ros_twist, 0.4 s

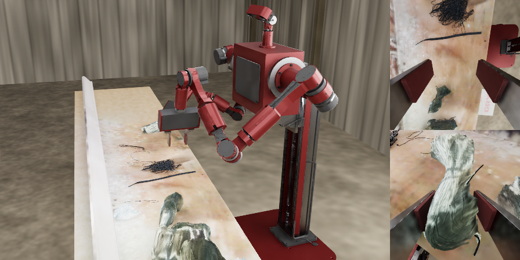R 336 -468 62, 66 26 -70, 38 -93 1, 51. L 456 125 212, 0 -26 -96, -100 3 -1, 62. Camera 942 1678 855, -32 -88 -34, -94 34 0

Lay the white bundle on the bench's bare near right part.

right_twist: {linear: {x: 0.002, y: -0.002, z: -0.049}, angular: {x: 0.00, y: 0.00, z: 0.00}}
right_gripper: {position: 0.010}
left_twist: {linear: {x: 0.000, y: 0.000, z: 0.000}, angular: {x: 0.00, y: 0.00, z: 0.00}}
left_gripper: {position: 0.060}
